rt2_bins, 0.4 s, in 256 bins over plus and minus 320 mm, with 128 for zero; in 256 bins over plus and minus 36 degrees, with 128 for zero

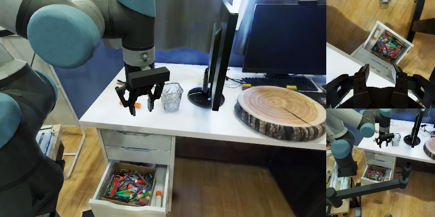R 298 128 184, 0 10 -99, -99 -17 -1, 44. Camera 237 -313 490, 23 79 -57, 96 -27 1

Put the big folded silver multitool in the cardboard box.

0 158 164 132 122 130 155 122
